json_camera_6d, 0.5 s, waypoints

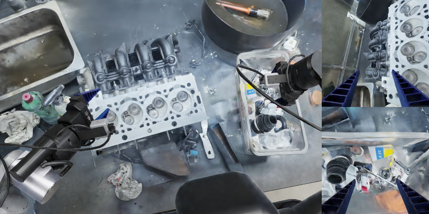R 395 -60 961, -28 24 93, -7 -97 23, 85. L -168 -17 773, 46 -59 67, 27 81 53, 69. Camera 1034, 0 -30 -95
{"right": {"position": [0.395, -0.060, 0.961], "rotation": [-0.957, 0.003, -0.291, -0.073, -0.970, 0.231], "gripper": 0.085}, "left": {"position": [-0.168, -0.017, 0.773], "rotation": [0.847, 0.064, -0.527, 0.266, 0.808, 0.526], "gripper": 0.069}}

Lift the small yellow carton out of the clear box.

{"right": {"position": [0.336, -0.058, 1.023], "rotation": [-0.981, 0.133, -0.142, -0.171, -0.937, 0.304], "gripper": 0.084}, "left": {"position": [-0.169, -0.017, 0.774], "rotation": [0.847, 0.065, -0.527, 0.266, 0.807, 0.527], "gripper": 0.070}}
